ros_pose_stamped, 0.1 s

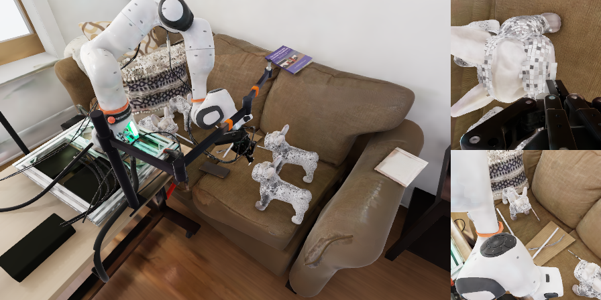R 227 -542 240, -4 -55 -84, -14 83 -54, 5. Camera -531 -898 1138, 59 38 -71, 55 -84 0
pose: {position: {x: 0.2275, y: -0.5422, z: 0.2401}, orientation: {x: 0.063, y: -0.956, z: 0.283, w: 0.038}}
gripper: {position: 0.0048}

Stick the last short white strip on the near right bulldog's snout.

pose: {position: {x: 0.2255, y: -0.5527, z: 0.2385}, orientation: {x: 0.060, y: -0.953, z: 0.294, w: 0.043}}
gripper: {position: 0.0005}
